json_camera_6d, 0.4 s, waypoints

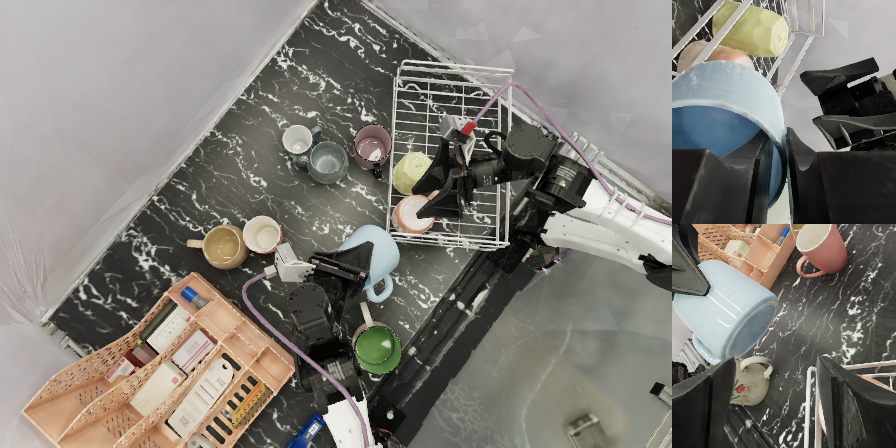R 154 -48 807, -97 18 19, 0 -71 70, 60. L 48 43 782, 23 -78 58, 19 -55 -82, 6. Camera 1057, 0 -13 -99
{"right": {"position": [0.154, -0.048, 0.807], "rotation": [-0.260, -0.677, -0.689, 0.004, -0.714, 0.700], "gripper": 0.060}, "left": {"position": [0.048, 0.043, 0.782], "rotation": [-0.955, -0.296, -0.023, 0.189, -0.545, -0.817], "gripper": 0.006}}

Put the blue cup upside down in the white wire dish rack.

{"right": {"position": [0.134, -0.047, 0.777], "rotation": [-0.040, -0.831, -0.555, -0.014, -0.555, 0.832], "gripper": 0.060}, "left": {"position": [0.018, 0.013, 0.715], "rotation": [-0.946, -0.315, 0.076, 0.019, -0.289, -0.957], "gripper": 0.000}}
